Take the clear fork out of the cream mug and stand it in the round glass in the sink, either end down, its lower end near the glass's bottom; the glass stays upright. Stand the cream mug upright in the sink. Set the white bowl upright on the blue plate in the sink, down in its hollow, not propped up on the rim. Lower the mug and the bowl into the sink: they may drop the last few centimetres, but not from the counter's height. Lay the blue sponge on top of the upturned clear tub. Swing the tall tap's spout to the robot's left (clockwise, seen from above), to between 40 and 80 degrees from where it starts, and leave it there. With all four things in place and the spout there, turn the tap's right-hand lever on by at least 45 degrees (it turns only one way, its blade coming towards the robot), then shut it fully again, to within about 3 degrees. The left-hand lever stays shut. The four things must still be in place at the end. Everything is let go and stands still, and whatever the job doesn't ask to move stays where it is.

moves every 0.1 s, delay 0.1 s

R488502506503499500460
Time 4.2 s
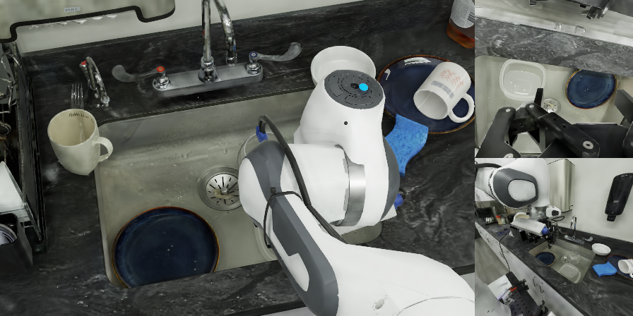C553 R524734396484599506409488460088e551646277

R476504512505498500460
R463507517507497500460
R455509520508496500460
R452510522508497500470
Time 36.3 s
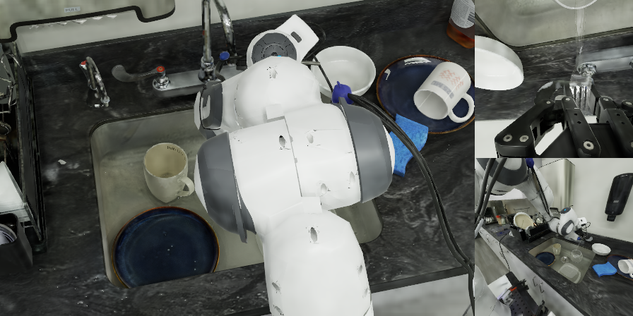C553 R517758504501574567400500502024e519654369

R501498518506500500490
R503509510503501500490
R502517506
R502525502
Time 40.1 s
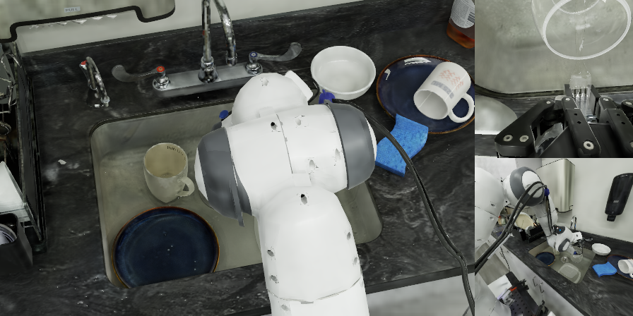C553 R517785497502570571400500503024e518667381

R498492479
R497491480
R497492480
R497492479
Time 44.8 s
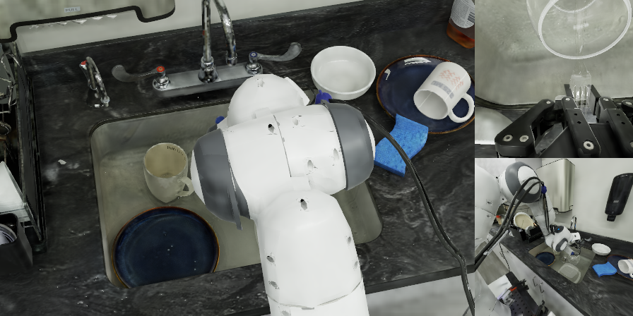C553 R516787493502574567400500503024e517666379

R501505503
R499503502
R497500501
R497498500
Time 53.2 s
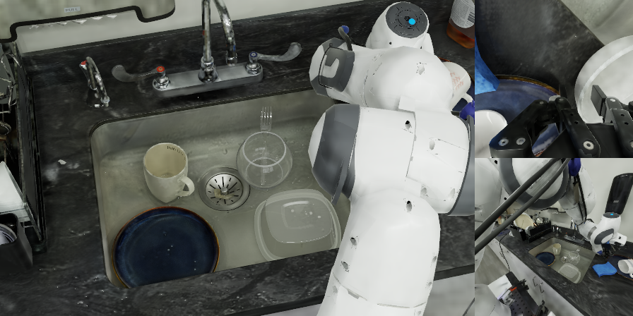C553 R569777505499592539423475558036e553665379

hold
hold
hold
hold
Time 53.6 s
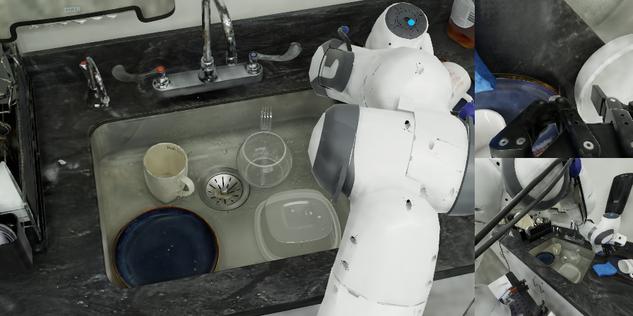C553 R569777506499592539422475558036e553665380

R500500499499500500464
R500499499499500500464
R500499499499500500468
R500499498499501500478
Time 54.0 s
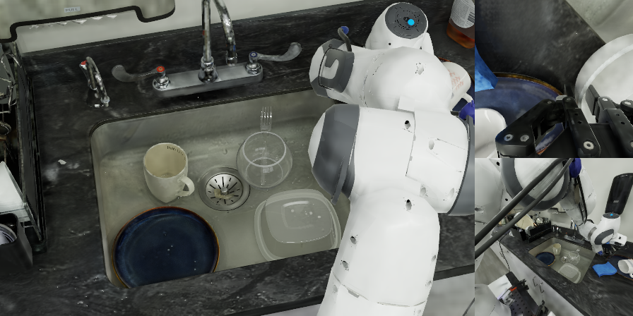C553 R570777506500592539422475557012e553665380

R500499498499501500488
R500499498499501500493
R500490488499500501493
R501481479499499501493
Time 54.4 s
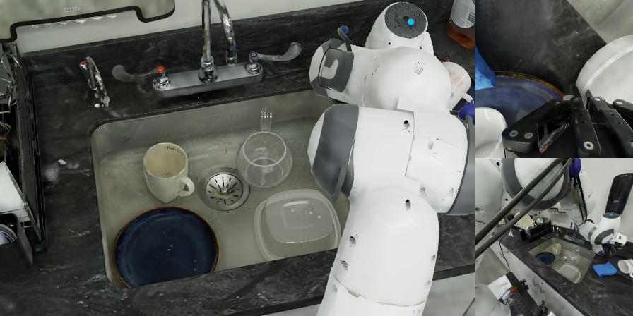C553 R570777506500592539422475557007e553664379

R495476468499495501493
R488472458499490501493
R477474452500484501493
R468478450500480502493
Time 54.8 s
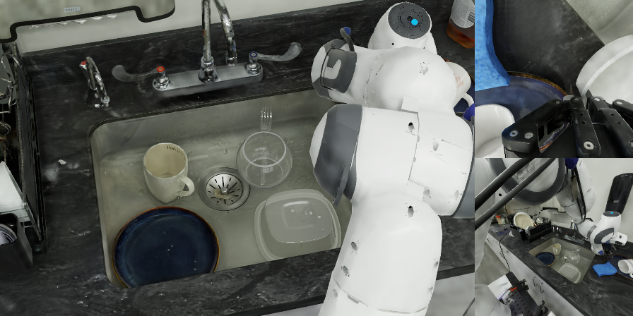C553 R569774500498592538418477552007e553660375

R464482449500479502493
R463484450501478501493
R463485451501479501493
R463485453502480500493
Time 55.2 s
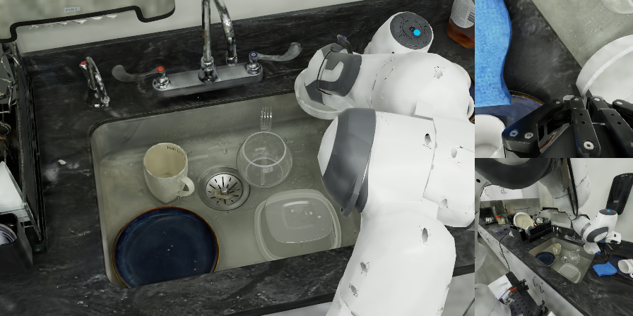C553 R559772488489593536409476535007e554653367

R462486455502481500493
R462486456502483500493
R462487458502485500493
R463487459502486499493
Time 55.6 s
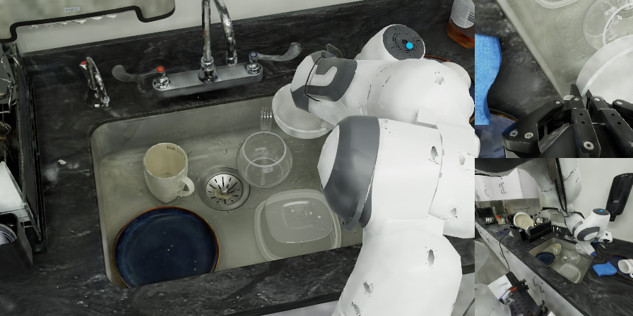C553 R548771478481593533405474518007e552648361

R463488460502488499493
R463489461503489499493
R464489462503490498493
R465490463503490498493
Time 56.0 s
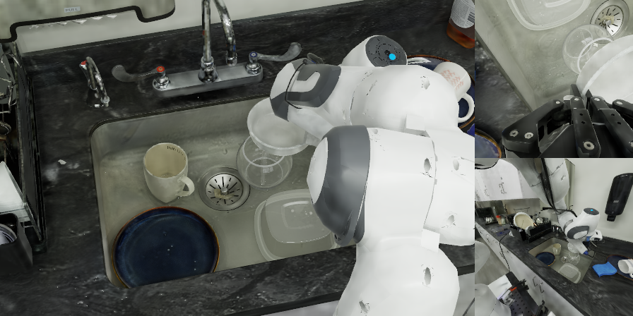C553 R535770469476592530404473507007e549644356

R466490463503490498493
R467490464503491498493
R468491464503491497493
R469491464503491497493
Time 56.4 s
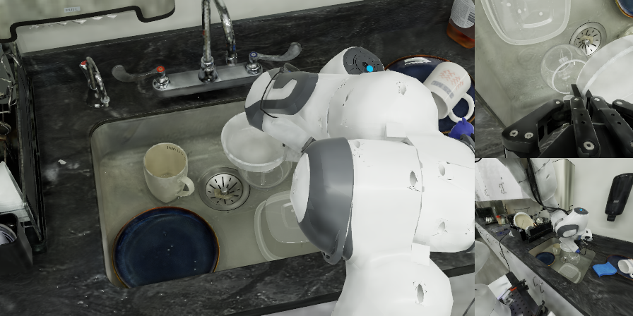C553 R523770460473592527404472497007e544641351

R469492464503491497493
R469492465503491497493
R469492465503491497493
R468493465503491497493
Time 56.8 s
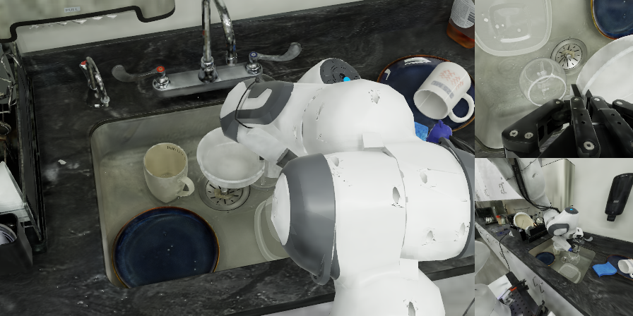C553 R512769452470592525405472488007e539639346

R468493465503490497493
R468494465503490497493
R469498466503490497493
R469503467503490497493
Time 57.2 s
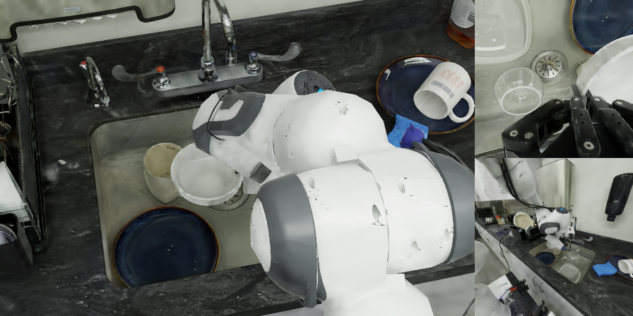C553 R500769443468592522407472478007e534637342

R471511470502490497493
R473518474503491498493
R478526480503491498493
R480534485503492499493
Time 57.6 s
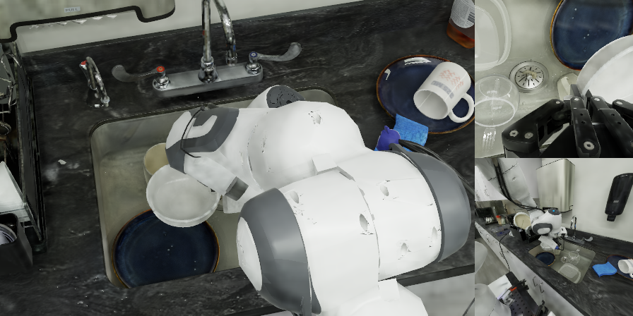C553 R490773435466592519409473468007e532638342

R482541491503492499493
R483546494502493499493
R485547497502493499493
R486547498502493500493
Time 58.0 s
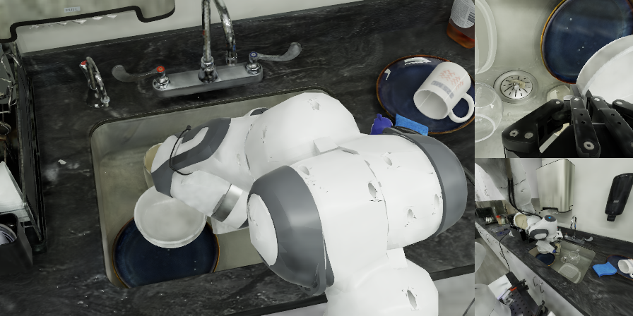C553 R484784431466593517411474461007e534642352

R489540502502494500493
R491533504502495500493
R494527506503497500493
R495523506503497500493
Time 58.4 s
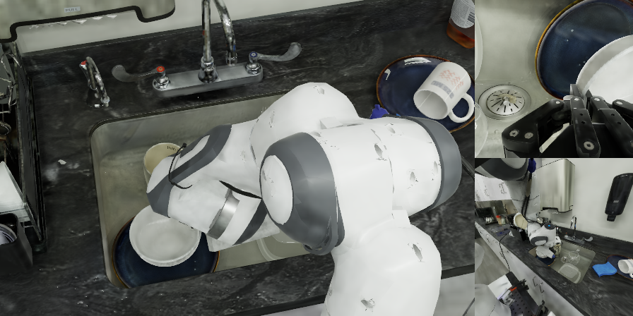C553 R481795430465593514413474458007e537648363

R496521506503497500493
R497521506503498500493
R499515506503498499493
R499514505503498499493
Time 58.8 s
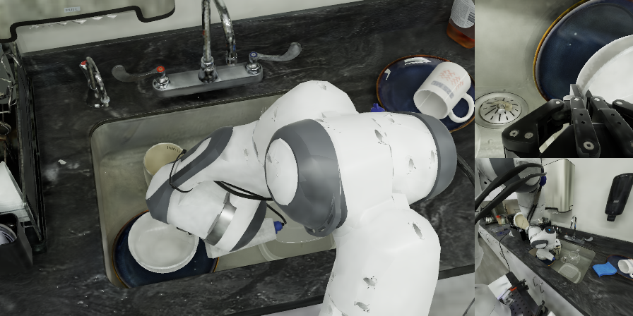C553 R480801430464592514414473456007e538652369

R500512505503498499493
R500511505504499499493
R501508505503499499493
R501507504503499499493
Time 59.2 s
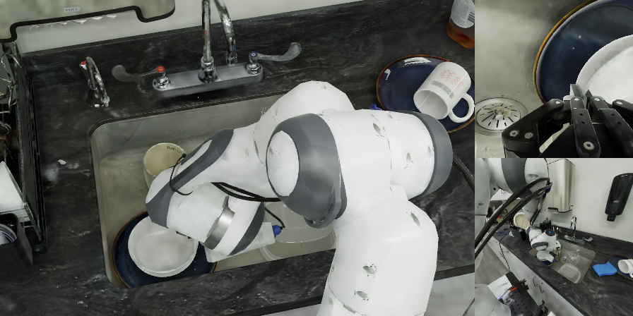C553 R479805430464592514414473456007e539656373

R501507504503499499493
R501507505504499499493
R502508504503499499493
R502507504503499499493
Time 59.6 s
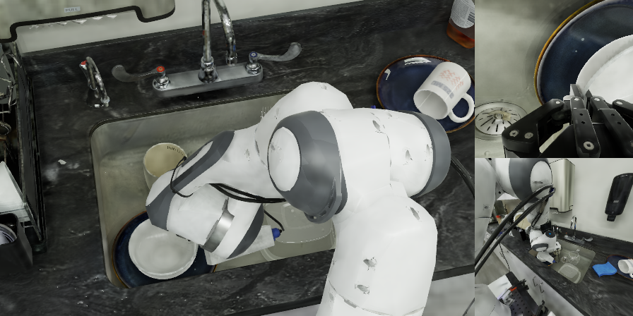C553 R479808430464592514414473456007e539658376

R502504504503499499493
R501501505504499499493
R501499504504499499493
R501498504503499499493
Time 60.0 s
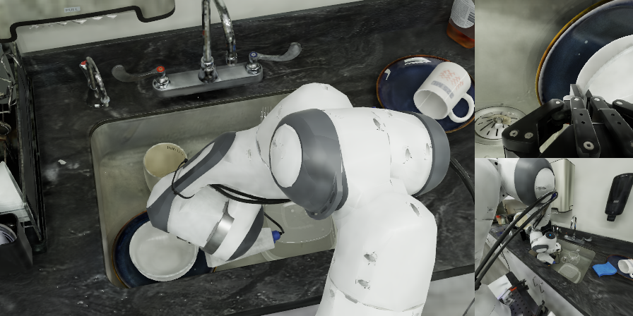C553 R479809430464592514414473456007e539660377

R501498503503499499493
R501498503503499499493
R501498502503499499493
hold
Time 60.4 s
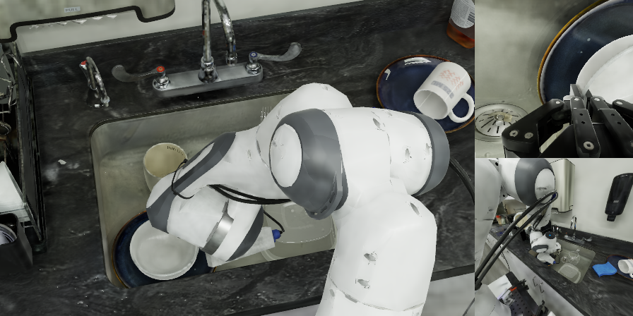C553 R479809431464592515414474455007e539660377

hold
R500499498
R500499498
R501499497
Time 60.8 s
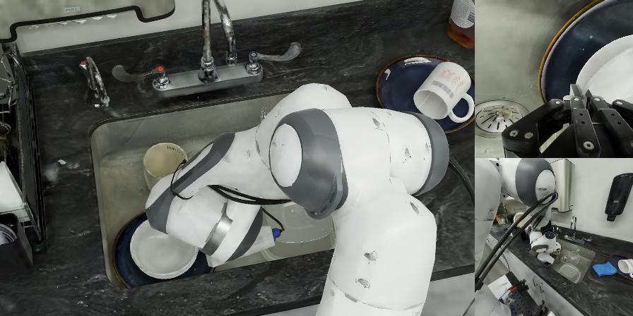C553 R479809432465592516415475454007e539660377

R501499497
R501499498
R501499498
R502499499
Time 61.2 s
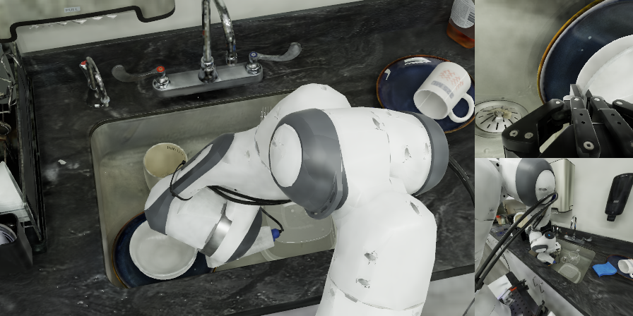C553 R479809431465592516415475454007e539660377

R502499499
R502499499499500500529
R502499499499500500529
R501499499499500500528
R501498499499500500518
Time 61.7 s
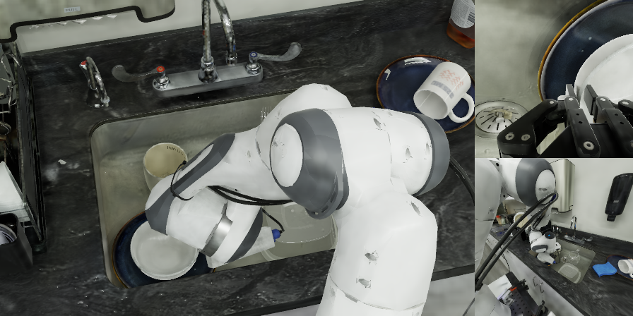C553 R479809431465592516415475454027e540660377

R506486498499501500508
R511473498
R522464500499504500500
R531460501498507499500
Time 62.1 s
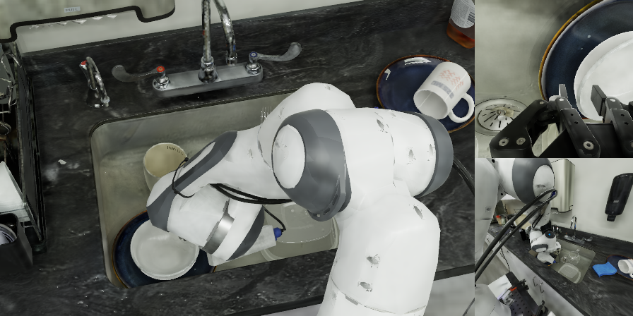C553 R481805432464592517414474456036e541657374

R539464503498510498500
R542470505497513498500
R543475506496515498500
R543478508496516498500
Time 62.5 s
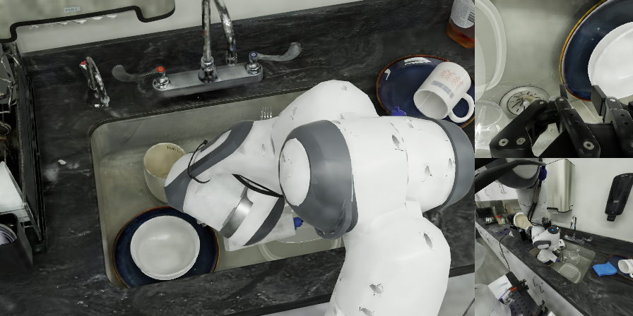C553 R493796435467592519410475465036e542649365

R544480510496516498500
R545480511496516498500
R545480511496517498500
R544480512496517498500
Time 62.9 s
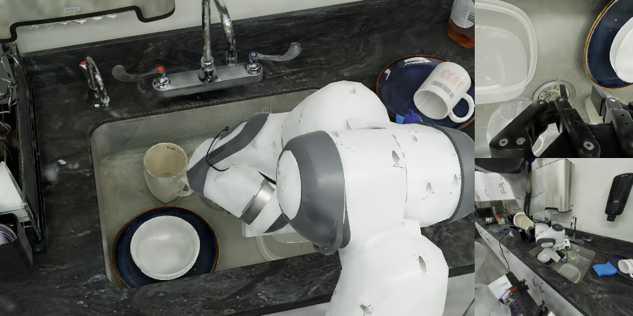C553 R506791439472594521405476480036e541645358

R543480512497516498500
R541481513497516498500
R540481514497516499500
R540481515496516499500
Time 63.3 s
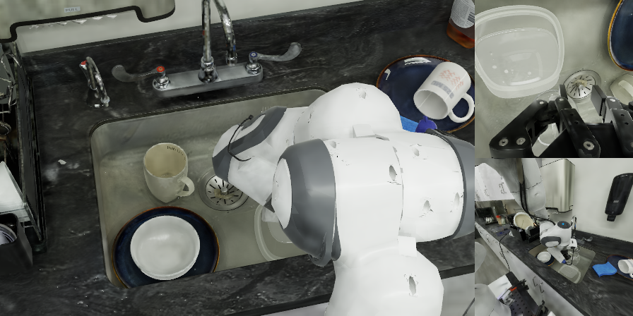C553 R520786442477594523403477496036e541642353

R540481517496515499500
R540481518496515499500
R540481518496516499500
R540482517496516499500
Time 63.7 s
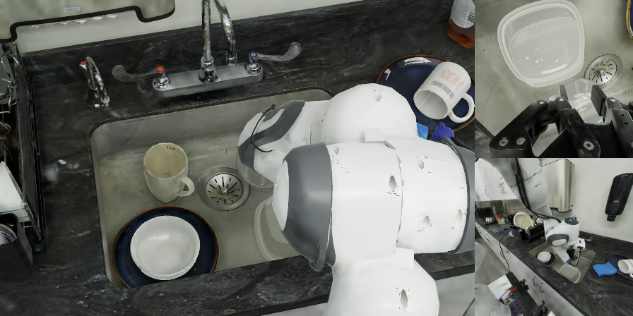C553 R533781447481595524403478512036e541641350

R540482517496516499500
R540483517496516499500
R541483517496516498500
R541483518496516498500
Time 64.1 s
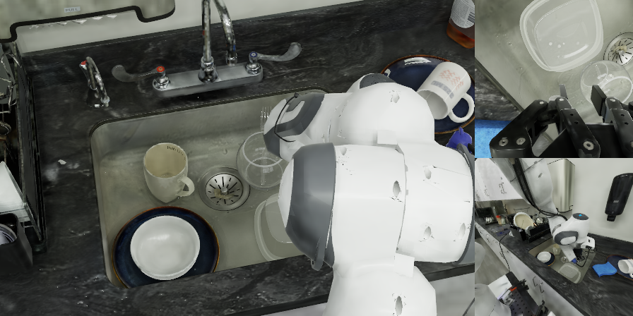C553 R545776451486596524406479527036e543640349

R541484518496516498500
R542484518496516498500
R542484518496516498500
R543485518496516498500
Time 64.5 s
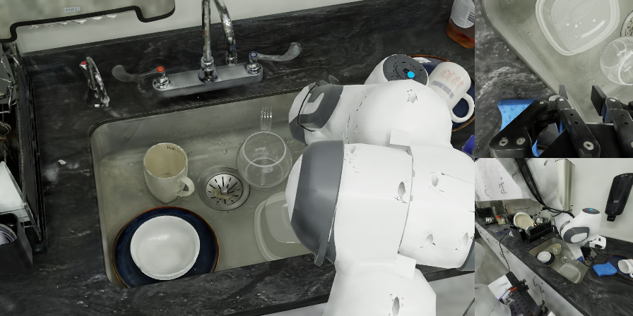C553 R558770455491597524411481542036e544640348

R543486519496516499500
R543488519496516499500
R532494516496512499500
R529497516496510498500
